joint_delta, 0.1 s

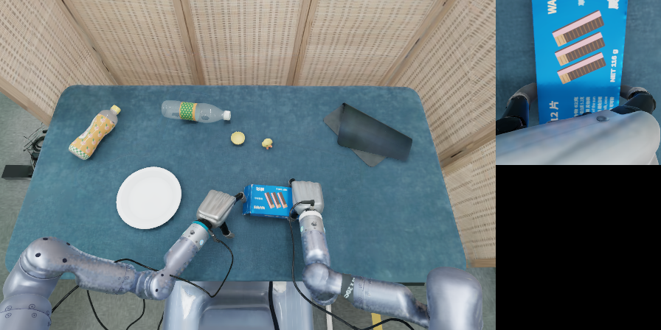R joints 38 -103 26 -95 -23 70 -72, 403 -149 39, 0 24 -97, 100 -1 0, 88, tips 5 74 138, -2 150 142, -12 76 84, -30 80 77, -49 79 77. L joints -56 -108 -9 -87 38 60 38, 351 18 26, -15 -59 -79, 97 -24 0, 94, tips 7 66 136, 15 151 141, 24 86 75, 38 85 65, 53 88 52. Camera 197 -29 835, 37 2 -93, 6 -100 0

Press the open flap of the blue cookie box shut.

R500500500500500500500487t500499500i500500500 L487482493511489499508506t500500500i500500500
